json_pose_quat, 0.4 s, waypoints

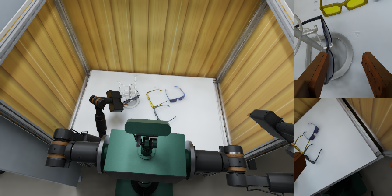R 179 -498 486, 55 0 -84, -51 -80 -33, 72. L 436 177 130, 41 -57 -71, -91 -32 -27, 30. Camera -179 0 1198, 53 2 -85, 7 -100 2
{"right": {"position": [0.179, -0.498, 0.486], "rotation": [0.088, -0.909, 0.304, -0.271], "gripper": 0.072}, "left": {"position": [0.436, 0.177, 0.130], "rotation": [0.104, 0.725, -0.576, 0.364], "gripper": 0.030}}

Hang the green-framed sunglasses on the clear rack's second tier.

{"right": {"rotation": [0.089, -0.909, 0.304, -0.272]}, "left": {"position": [0.408, 0.142, 0.161], "rotation": [0.105, 0.724, -0.576, 0.365], "gripper": 0.034}}
